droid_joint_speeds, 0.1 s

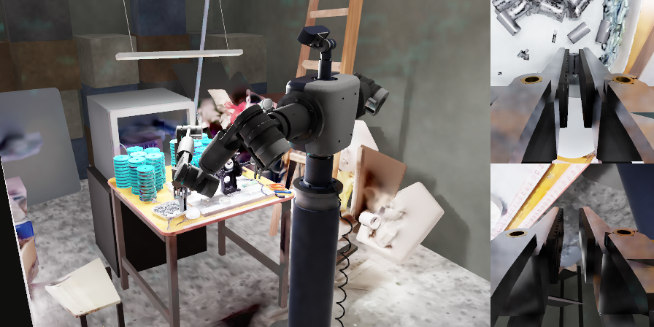R joints -65 82 80 -106 56 125 110, 354 -123 109, -20 50 -84, -93 -36 0, 12. L joints -133 -97 144 -67 -31 99 -53, 554 147 1, 0 0 -100, -1 -100 0, 7. Camera -710 1447 860, 55 -76 -34, -81 -58 0

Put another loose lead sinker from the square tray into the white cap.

[0.00, 0.00, 0.00, 0.00, 0.00, 0.00, 0.00, 0.83, 0.07, -0.02, -0.04, -0.45, 0.01, 0.42, -0.79, 0.95]
